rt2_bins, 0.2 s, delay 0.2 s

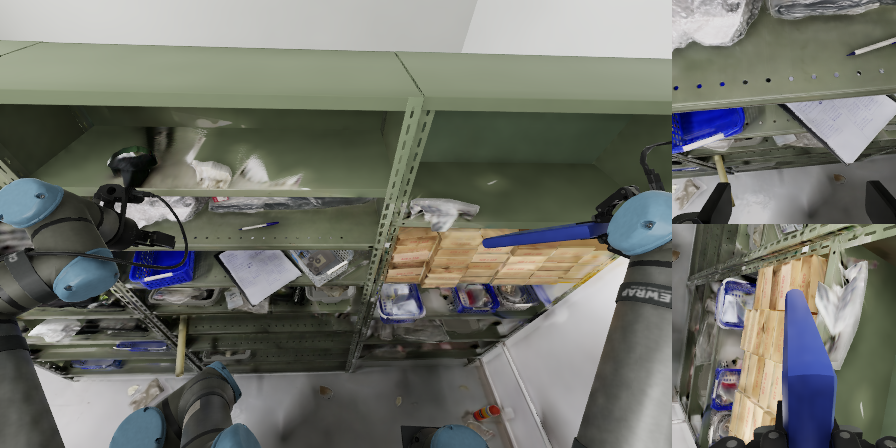R 320 -547 988, 57 17 -80, 77 22 60, 21. L 373 406 811, 49 -1 -87, -1 -100 0, 88. Camera -61 -56 1361, 70 0 -72, 4 -100 3

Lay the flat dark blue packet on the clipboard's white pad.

0 147 153 107 136 133 132 254 128 128 128 128 128 128 0
